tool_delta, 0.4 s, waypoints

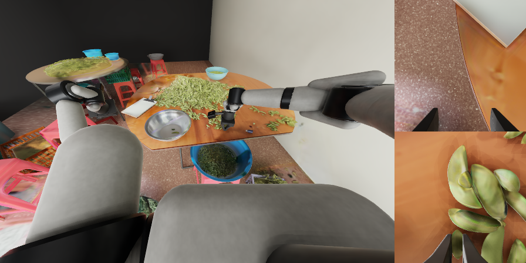R 165 456 465, -1 100 1, 17 -1 98, 8. L -429 340 457, -21 77 60, 94 -1 34, 37. Base. Camera 468, 0 72 70, 100 0 0

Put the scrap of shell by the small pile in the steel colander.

R500500500500500500495 L500500500500500500501 B500500500
